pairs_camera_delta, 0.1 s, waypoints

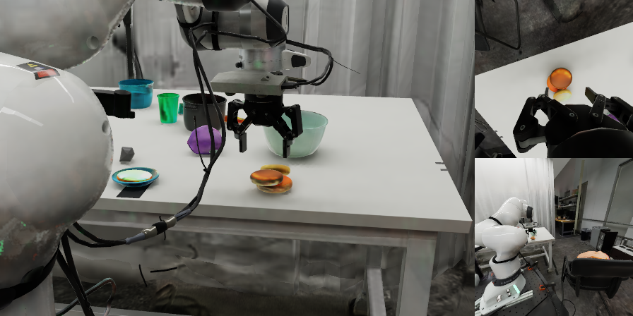R 53 -7 1167, 3 94 33, -90 -12 42, 88. Camera 442, 0 -95 -33

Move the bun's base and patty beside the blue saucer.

position x=+8 y=-2 z=-5 rotation rx=-0.3 ry=+0.3 rz=+1.6 grip=+1
